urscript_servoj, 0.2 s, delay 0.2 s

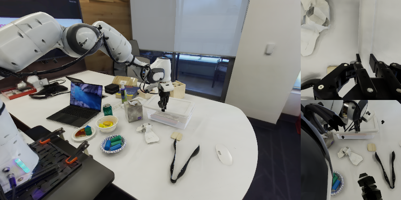R joints -11 63 -11 -69 14 135 61, 725 -237 137, 6 0 -100, 100 6 6, 24. Camera -49 -614 642, 76 47 -45, 52 -85 -2
servoj([-0.1871, 1.0987, -0.1928, -1.2122, 0.2440, 2.3496, 1.0594])
rq_move(187)

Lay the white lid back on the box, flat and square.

servoj([-0.1872, 1.1444, -0.2013, -1.1354, 0.2359, 2.2850, 1.0873])
rq_move(255)
